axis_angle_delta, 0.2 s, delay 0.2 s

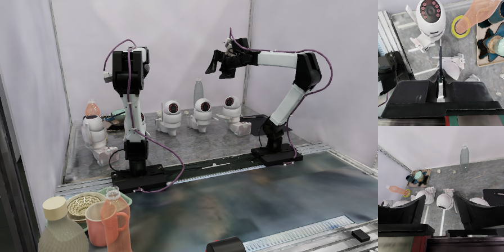R 334 -152 317, 91 30 -28, 19 -91 -36, 86. L 235 306 209, 20 56 -81, 97 -22 9, 7. Camera -951 423 584, 88 -30 -37, -32 -95 0

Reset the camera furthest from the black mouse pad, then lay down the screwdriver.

right position: 0.0 0.0 0.0
left position: -0.2 0.8 0.2; rotation: 0.44 -0.11 -0.89 17.9; gripper: 0.0
